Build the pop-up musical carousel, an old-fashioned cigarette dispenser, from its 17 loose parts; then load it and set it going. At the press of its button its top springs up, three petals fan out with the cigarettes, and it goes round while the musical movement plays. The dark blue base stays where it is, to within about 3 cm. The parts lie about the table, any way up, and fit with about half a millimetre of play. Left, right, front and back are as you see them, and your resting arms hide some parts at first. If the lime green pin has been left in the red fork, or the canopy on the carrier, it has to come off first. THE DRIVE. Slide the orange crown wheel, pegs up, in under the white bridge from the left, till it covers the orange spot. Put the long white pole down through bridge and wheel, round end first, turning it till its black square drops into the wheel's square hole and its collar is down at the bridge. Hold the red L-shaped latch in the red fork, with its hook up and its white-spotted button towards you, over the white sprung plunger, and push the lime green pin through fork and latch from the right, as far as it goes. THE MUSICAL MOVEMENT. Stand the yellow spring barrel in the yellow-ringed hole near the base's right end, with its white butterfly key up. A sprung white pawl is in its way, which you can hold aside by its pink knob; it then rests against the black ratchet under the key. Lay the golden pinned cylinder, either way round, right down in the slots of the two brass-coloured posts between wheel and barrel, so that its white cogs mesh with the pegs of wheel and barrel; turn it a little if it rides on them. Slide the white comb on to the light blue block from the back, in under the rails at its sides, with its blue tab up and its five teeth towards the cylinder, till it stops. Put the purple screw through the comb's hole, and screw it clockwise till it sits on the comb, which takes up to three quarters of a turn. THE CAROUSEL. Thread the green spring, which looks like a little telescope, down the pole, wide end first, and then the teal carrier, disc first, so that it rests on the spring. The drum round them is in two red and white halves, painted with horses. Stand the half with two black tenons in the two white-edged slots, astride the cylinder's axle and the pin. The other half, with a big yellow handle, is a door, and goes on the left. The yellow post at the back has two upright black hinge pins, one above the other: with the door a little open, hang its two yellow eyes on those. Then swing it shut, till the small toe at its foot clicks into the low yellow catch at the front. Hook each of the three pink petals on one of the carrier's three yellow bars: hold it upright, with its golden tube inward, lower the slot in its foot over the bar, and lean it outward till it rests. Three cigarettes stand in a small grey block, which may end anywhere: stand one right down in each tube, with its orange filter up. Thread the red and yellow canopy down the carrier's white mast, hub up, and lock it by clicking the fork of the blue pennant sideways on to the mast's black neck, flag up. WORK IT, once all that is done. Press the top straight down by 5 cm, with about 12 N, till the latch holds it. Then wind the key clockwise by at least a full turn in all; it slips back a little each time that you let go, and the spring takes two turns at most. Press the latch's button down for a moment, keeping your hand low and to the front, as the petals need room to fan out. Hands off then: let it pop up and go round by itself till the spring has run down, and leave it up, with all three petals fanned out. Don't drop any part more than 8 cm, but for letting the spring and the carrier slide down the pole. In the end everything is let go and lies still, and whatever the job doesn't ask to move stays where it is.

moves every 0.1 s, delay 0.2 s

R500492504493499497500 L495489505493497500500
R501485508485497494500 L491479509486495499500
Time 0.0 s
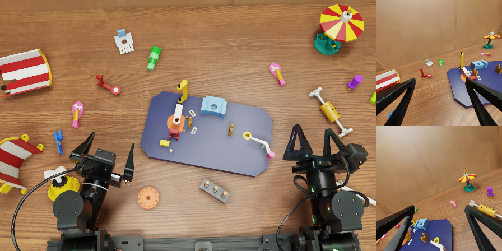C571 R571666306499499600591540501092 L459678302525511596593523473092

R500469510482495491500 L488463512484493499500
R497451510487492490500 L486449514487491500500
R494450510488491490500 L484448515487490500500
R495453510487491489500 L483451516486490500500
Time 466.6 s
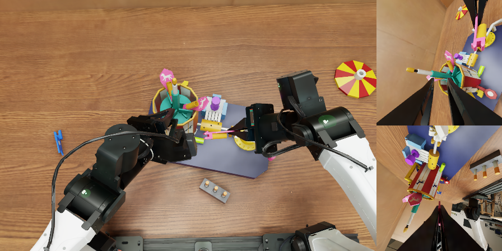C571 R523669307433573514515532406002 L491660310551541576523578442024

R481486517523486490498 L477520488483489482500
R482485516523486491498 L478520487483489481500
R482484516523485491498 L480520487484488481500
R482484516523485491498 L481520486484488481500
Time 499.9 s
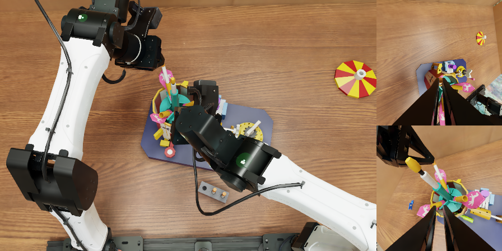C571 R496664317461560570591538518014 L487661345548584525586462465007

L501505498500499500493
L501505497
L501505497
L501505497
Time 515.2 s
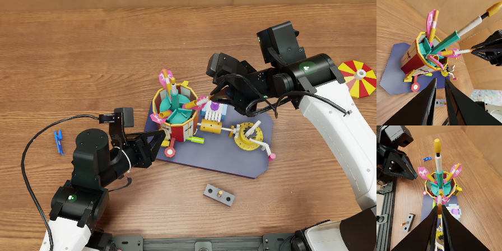C571 R516662322430571512519502598008 L487673304565543562569432475016

R497496505504498501492
R499497505504499500492
R500498503503499500492
R501498503
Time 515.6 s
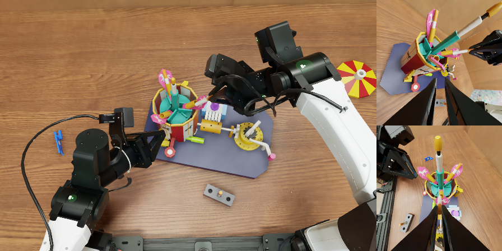C571 R515662322430570512518501598008 L487673304565543562569432475016

R501498502
R501498502
R501499502
R501499502
R501499502
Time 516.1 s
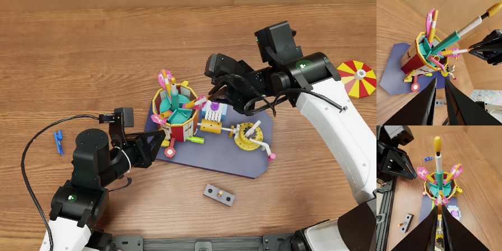C571 R515662323429570512517500598008 L487673304565543562569432475016

R501499501
hold
R501499501
hold
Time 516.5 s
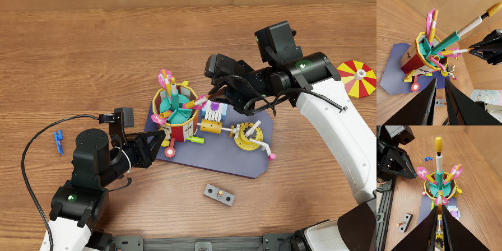C571 R515662323429570512516499599008 L487673304565543562569432475016

R501499501
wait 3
R502498502
R504497503
R502497502
R500498502
R499498502
R499498502
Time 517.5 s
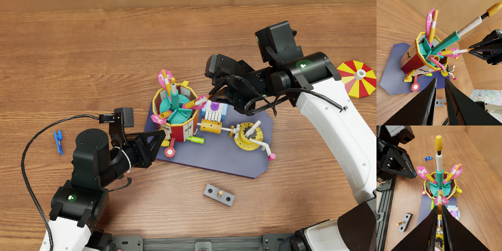C571 R516662323430570512516499599008 L487673304565543562569432475016

R499498502
R499498502
R499498502
R499498502
R499498502
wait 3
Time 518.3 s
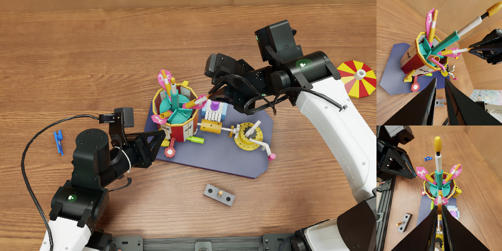C571 R515662323429570512516499599008 L487673304565543562569432475016

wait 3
R500501501
R501502502
R499503501500499500492
R497504500
R497504500501497500492
R497505499
R497507499501497500492
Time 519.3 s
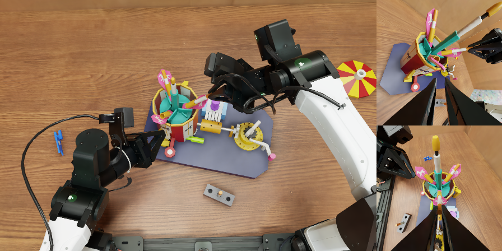C571 R515663324429570512516499599008 L487673304565543562569432475016

R496508499501497500492
R495510498500496500492
R494512497500496500492
R495510496499496500492
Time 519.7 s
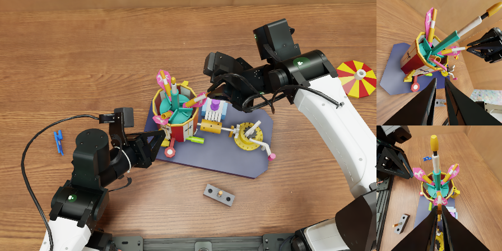C571 R515663325429569513515497599008 L487673304565543562569432475016

R496509494499497500492
R497509494499497499492
R497509494498497499492
R497509494498497499492
